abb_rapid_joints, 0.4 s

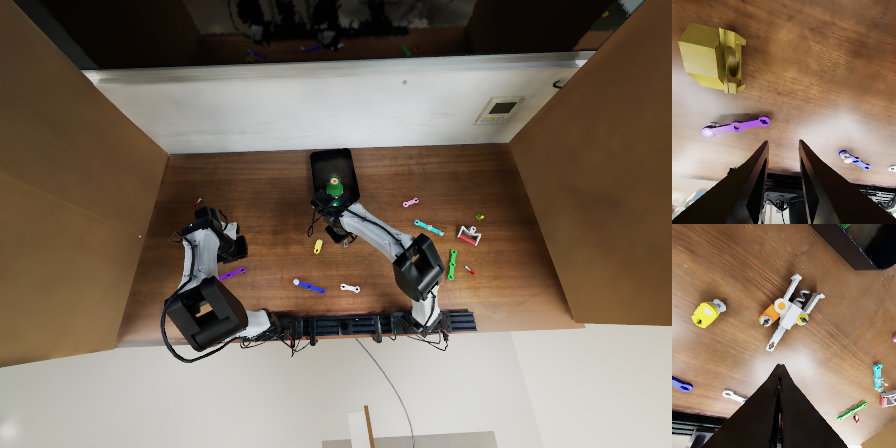R joints 42 116 95 -69 12 9, 309 -8 106, 13 -15 -98, 55 -81 20, 0. L joints 26 90 62 -63 1 10, 238 358 104, -2 -3 -100, 27 -96 2, 31. Camera 28 26 910, 37 0 -93, -4 -100 -1
T_ROB_R: MoveAbsJ [42.2,116.3,94.6,-68.7,11.8,9.5], vmax, fine, tool0;
T_ROB_R: g_MoveTo 0.0;
T_ROB_L: MoveAbsJ [25.6,90.3,62.4,-63.1,1.1,10.4], vmax, fine, tool0;
T_ROB_L: g_MoveTo 31.5;

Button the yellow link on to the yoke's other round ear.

T_ROB_R: MoveAbsJ [46.2,119.0,97.1,-68.8,14.5,-8.8], vmax, fine, tool0;
T_ROB_L: MoveAbsJ [25.9,89.3,63.3,-63.1,0.9,10.7], vmax, fine, tool0;
T_ROB_L: g_MoveTo 31.0;
